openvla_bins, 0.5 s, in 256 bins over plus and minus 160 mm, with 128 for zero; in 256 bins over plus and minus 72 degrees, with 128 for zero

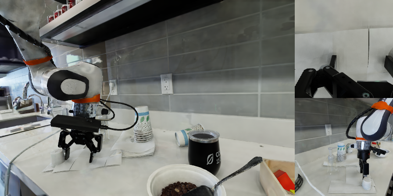R -248 226 525, -15 98 9, -99 -15 -7, 78. Camera 268, -6 -99 -9

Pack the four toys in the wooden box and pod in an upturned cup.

118 122 126 128 127 136 140
